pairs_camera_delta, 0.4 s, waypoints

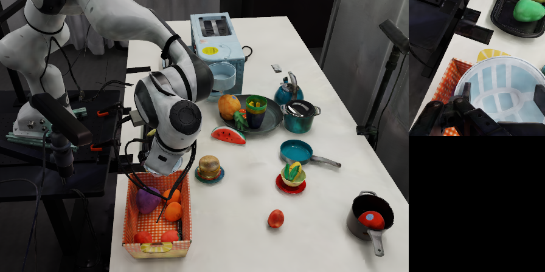R -121 62 1121, -24 29 92, 91 -26 32, 77. Camera 962, 0 -77 -64

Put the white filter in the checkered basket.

position x=-13 y=+37 z=-24 rotation rx=+0.0 ry=-0.5 rz=-0.7 grip=+11
